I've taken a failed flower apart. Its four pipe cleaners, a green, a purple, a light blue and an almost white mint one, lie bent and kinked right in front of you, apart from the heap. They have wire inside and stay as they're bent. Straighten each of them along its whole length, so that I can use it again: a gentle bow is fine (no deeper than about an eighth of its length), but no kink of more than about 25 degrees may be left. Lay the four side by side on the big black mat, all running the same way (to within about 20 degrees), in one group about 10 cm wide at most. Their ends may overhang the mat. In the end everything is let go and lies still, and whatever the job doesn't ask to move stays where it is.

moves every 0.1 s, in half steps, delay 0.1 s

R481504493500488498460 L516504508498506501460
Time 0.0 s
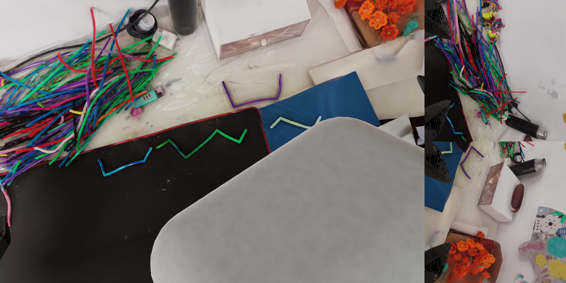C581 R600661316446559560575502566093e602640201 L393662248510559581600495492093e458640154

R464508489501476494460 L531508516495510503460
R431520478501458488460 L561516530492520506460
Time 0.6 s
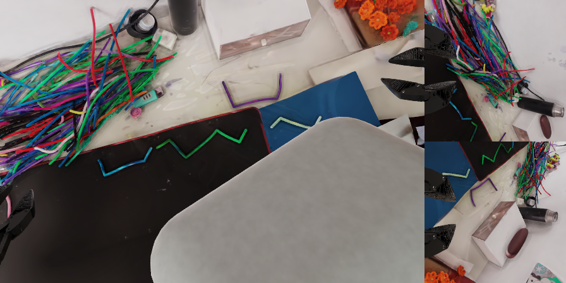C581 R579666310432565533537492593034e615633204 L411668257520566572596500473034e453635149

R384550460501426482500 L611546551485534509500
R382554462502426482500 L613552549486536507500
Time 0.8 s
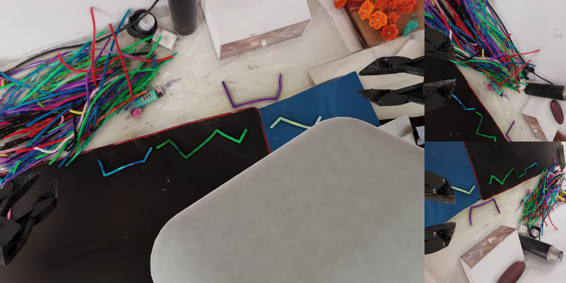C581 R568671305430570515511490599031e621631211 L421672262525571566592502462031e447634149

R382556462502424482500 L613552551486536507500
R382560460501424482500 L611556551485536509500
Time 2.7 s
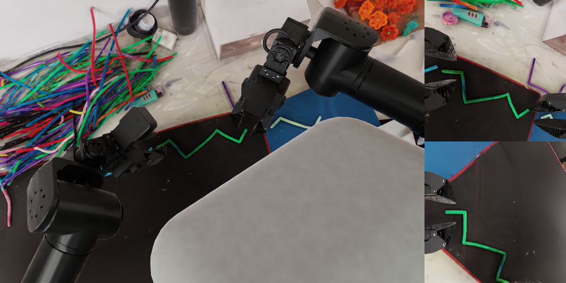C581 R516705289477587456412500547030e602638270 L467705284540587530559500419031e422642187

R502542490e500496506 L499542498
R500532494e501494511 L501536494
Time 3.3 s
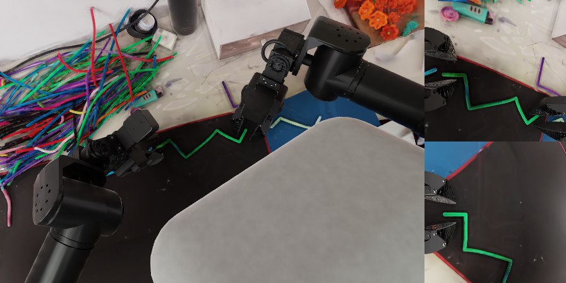C581 R517713288477587456411500547030e602637271 L467712285540587529558501419031e423643187

R498510500500502500470 L503510495498500500470
R500508500500502500478e502494507 L503506497500500500479
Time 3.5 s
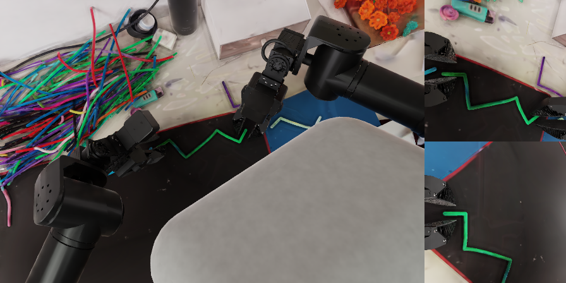C581 R516713288476587456412500547014e602637272 L467713285540587529558501419014e423643187

R502508499500500498495e502494507 L501506496
R505508497 L501506494
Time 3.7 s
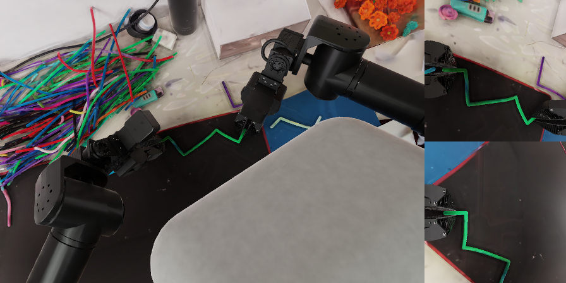C581 R516713288476586456412499547005e602637272 L467713285540587530558501419005e423643187

R505508497 L501506494
R505508497 L501506494
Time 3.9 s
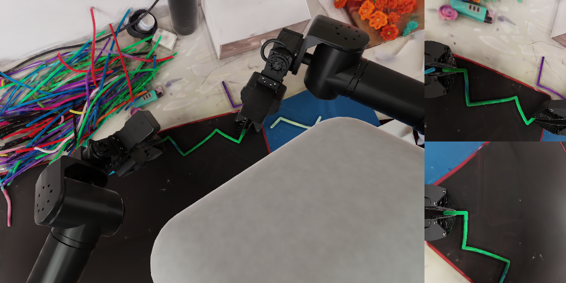C581 R516713288476586456412499547005e602637272 L467713285540587530558501419005e423643187

R505508497 L500506494
R505508497 L500506494
R505508497 L501506494
R507494498500504498496 L498492491498502500496
R509480496500506498496 L497478489
R520468493500522500496 L486468480500508500496
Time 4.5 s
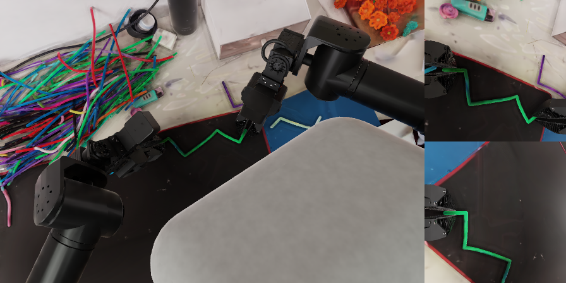C581 R517712288476587457412500548005e604636272 L467712284540587529557500418005e423643186

R527464492500538500496 L476464471500514500496
R533478486498546500496 L469476459500518500496
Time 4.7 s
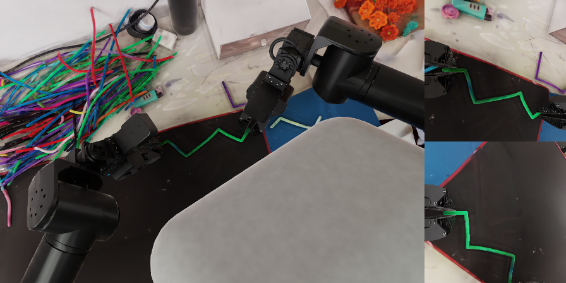C581 R519708288472587459418500557005e608635269 L466709281542587527554500416005e420641185

R529486485500550502496 L470486455502520500496
R529496485500552500496 L474498448500520502496
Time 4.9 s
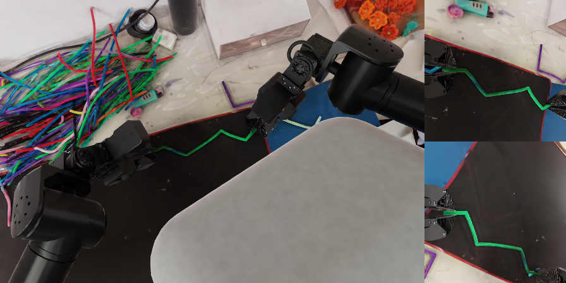C581 R521706287465587465429500571005e615633264 L464707277544586524548500412005e416637182

R525500484498550500496 L478502447500520502496
R517506484498546500496 L485506453500518500496
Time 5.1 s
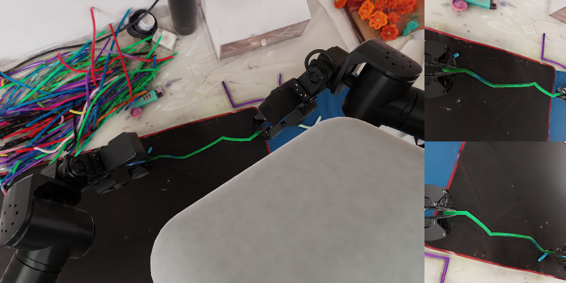C581 R523706287458587473444499583005e620631258 L462707272546586521541500409005e413633179

R514512487498542500496 L486512457500516502496
R511516490498530500496 L485518471499510504496
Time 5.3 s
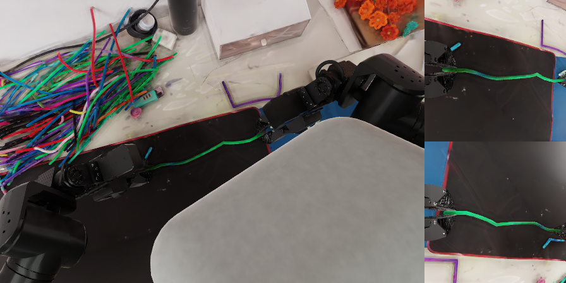C581 R524706285454586479458499591005e623631253 L463707267548586518534500406005e411630176

R508520494499520498496 L486520482499506504496
R506520501500512498496 L487520495
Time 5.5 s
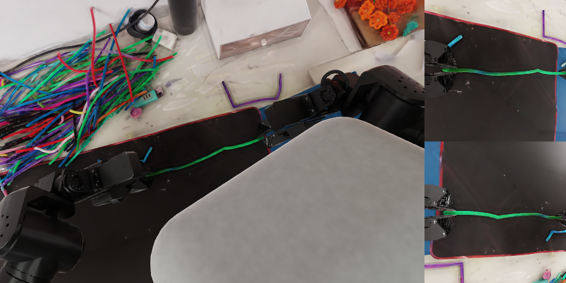C581 R524708284452586483466500594005e624632249 L463708265549586516531500405005e410629175

R505520503 L488522499
R503518505 L491518502
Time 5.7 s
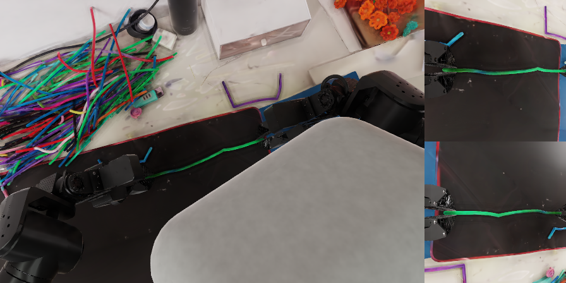C581 R524709283451586484469500595005e624632248 L463710264549586515530499405005e410629175

R501514504 L495512505
R501508504 L494506507
